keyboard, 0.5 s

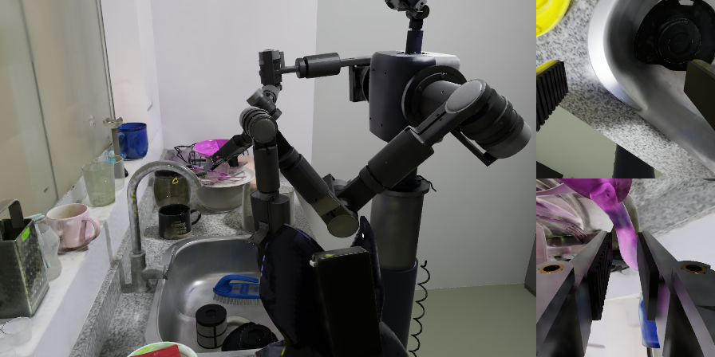R -203 471 1403, -65 62 43, -61 -10 -78, 17. L 19 524 808, 8 100 2, -73 5 68, 74. Camera 839, 0 34 94, 100 0 0

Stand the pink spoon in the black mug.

R> a4 r8 s11 k2 e2 j1 x5
